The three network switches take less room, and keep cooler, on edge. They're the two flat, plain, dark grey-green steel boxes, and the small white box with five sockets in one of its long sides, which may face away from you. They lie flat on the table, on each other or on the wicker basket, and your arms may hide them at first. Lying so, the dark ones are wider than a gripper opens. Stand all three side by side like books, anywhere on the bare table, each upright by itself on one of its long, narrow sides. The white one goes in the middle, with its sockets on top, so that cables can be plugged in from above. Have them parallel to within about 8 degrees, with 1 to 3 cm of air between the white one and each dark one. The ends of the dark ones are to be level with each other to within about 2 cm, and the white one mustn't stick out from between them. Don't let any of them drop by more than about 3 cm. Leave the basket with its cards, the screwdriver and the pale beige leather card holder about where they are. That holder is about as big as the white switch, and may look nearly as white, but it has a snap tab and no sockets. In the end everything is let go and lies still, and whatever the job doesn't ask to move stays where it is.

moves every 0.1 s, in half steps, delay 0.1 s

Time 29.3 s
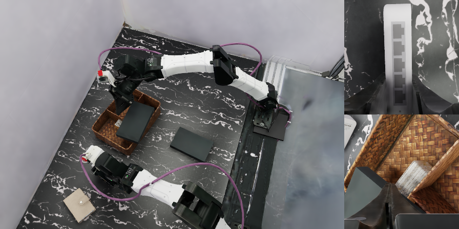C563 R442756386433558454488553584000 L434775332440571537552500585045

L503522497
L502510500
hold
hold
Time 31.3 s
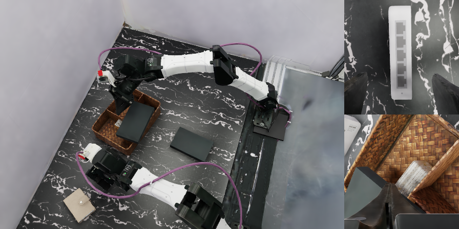C563 R442756386433558454488553584000 L435766331442573536552500585067

L500484500
L504510499
L504522499
L502520498
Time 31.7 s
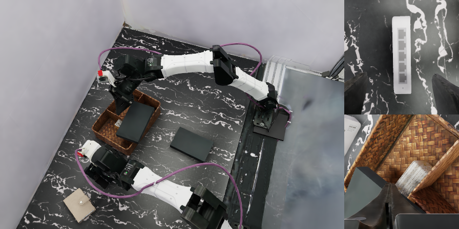C563 R442756386433558454488553584000 L434761332440571537552500585067

L502520498
L502518500
L502518502
L502518500
L500518500
L500518500
L502516500
L502512500
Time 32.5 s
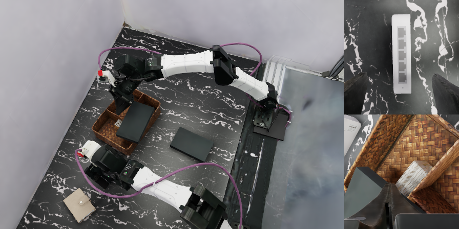C563 R442756386433558454487553584000 L435762331440571536552500585067

L500504500
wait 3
L503490505499504504500
L508484508498506509500
L520470518496514519493
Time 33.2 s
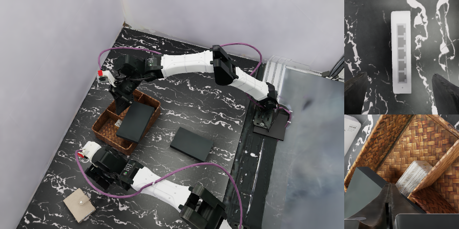C563 R442756386433558454487553584000 L435764331441572536552500585067

L531452530492522528493
L540422540491530541495
L537386549494536555500
L533374550495536561500
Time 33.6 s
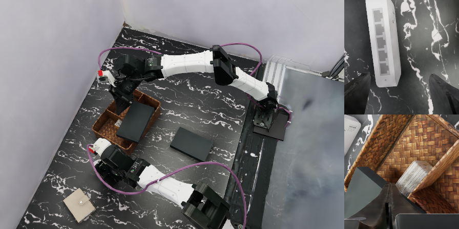C563 R442756386433558454487553584000 L443765335441571538562510578061

L531380548495536562500
L531396547493536561500
L532410544491536559500
L534418544491536559494
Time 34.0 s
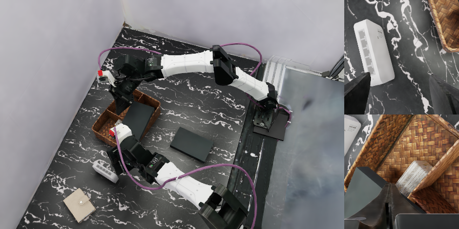C563 R442756386433558454487553584000 L450756342435559547572528564061

L535416546493536561494
L537418545495536561500
L537420547495536562500
L537424547495536562500
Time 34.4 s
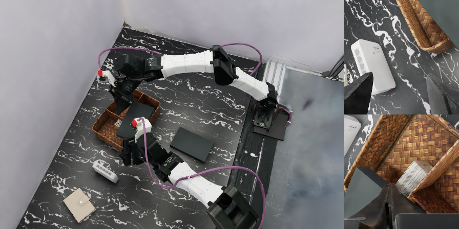C563 R442756386433558454487553584000 L457754348433550555575545549056

L537428549497536562500
L539434549497536560500
L539438549499536560500
L542442550499536562500
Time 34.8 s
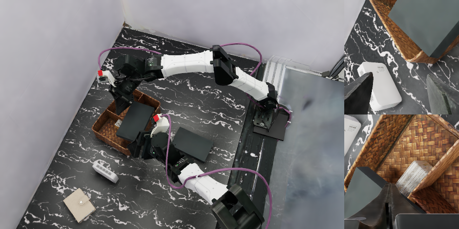C563 R442756386433558454487553584000 L464754354435541564570564531056

L544446552499536562500
L547456553499538562500
L549468557499540560500
L551486556498542556500
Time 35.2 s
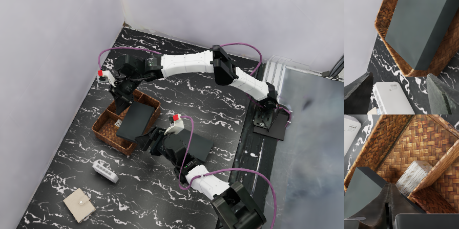C563 R442756386433558454487553584000 L472753361439528574555582515056

L551502556496542554500
L538490545499532541500
L536486541502528538500
L533480538504526536500
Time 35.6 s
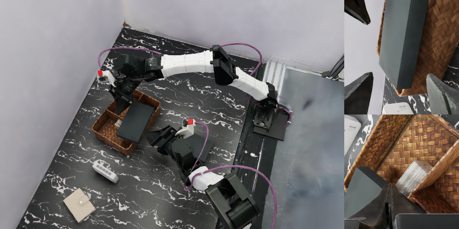C563 R442756386433558454487553584000 L477759365446524581543590502056

L534486535503526534500
L534496532502524528500
L531492528503520524500
L526486525505518521500
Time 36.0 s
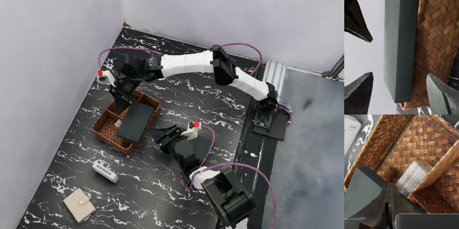C563 R442756386433558454487553584000 L481761369452519585530595495056

L524484523504516520500
L523488522504516518500
L523492522503516516500
L522490518503514514500
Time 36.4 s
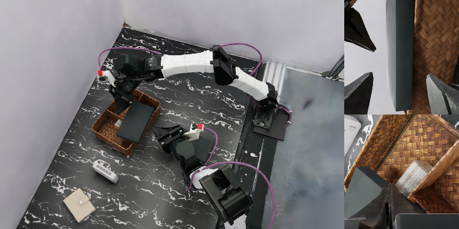C563 R442756386433558454487553584000 L482762371454517587524597494056

L520490516505512511500
L519488514504510509500
L517486513504510507500
L515488511504508507500
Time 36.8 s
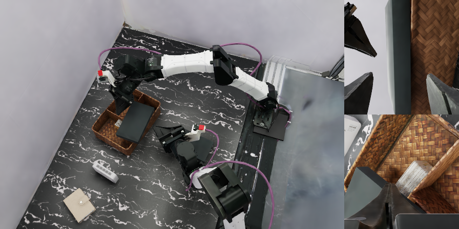C563 R442756386433558454487553584000 L483763372456516589520598492056

L513486512505508505500
L512486510505508505500
L512488510505506503500
L512486510505506503500
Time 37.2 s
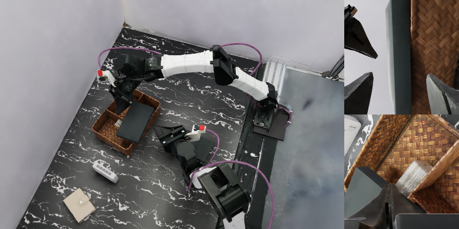C563 R442756386433558454487553584000 L484763372457516589519598492056

L510488508505506503500
L508492507
L505494503
hold
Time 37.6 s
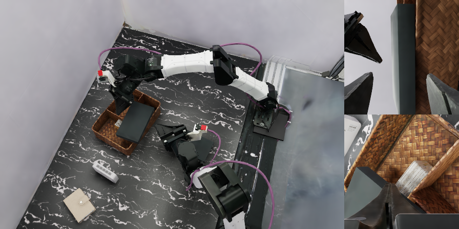C563 R442756386433558454487553584000 L485761373459513590518598494056

hold
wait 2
R500508500502500498500 L496506501
R500514498503500495500 L490510502
R500530498504500491500 L481516506
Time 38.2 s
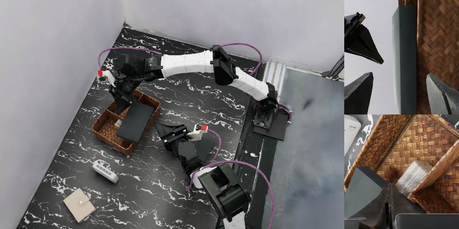C563 R442756386433558454488553584000 L485761374460513591518598494056

R498544498508500488500 L472518510
R498552500510502488500 L460508515
R498568498510502488500 L449494519
R509580494509500484500 L441482519505496503500
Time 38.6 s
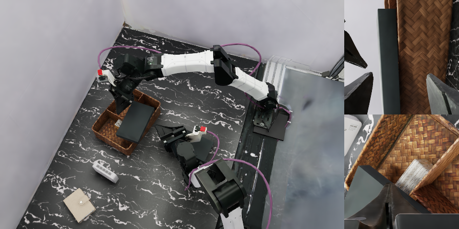C563 R442755386433559455488552585000 L484767375461516591519598491056

R514584491506498482500 L440480517505496503500
R524586489506498480500 L446486516
R528578488504498481500 L450496513
R532564487503498485500 L459504509
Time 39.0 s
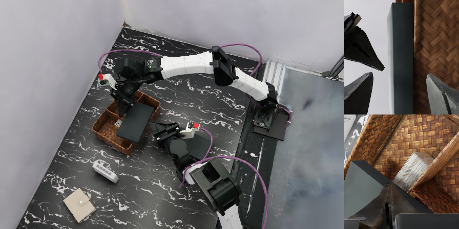C563 R444760385437563455491552585000 L478764378460512591517598495056

R528538486504498491500 L466504505
R532536487504498489500 L474504504
R535538484503498485500 L478502503
R535538482503498485500 L480502500
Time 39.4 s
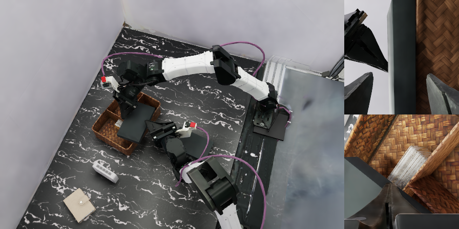C563 R446762385436562455490551585000 L475764379460512591517598495056

R539540481503498485500 L479502498
R537540482502498483500 L479500498
R538542479502498483500 L479500498
R538542479502498481500 L481500498
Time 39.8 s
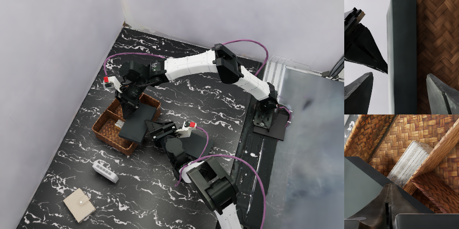C563 R448762384435562455490551586000 L475764379460512591517598494056

R536542480500498482500 L489502498
R533544481500496482500 L498504500
R529544481500496482500
R529544483500496482500
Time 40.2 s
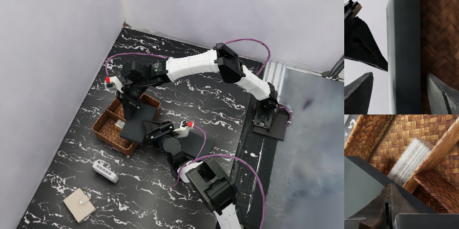C563 R449761384435562456490550586000 L473765379459514590518598493056

R529544481500496482500
R529544481500496482500 L500496502
R527544484500498482500 L500496502
R527542484500498482500
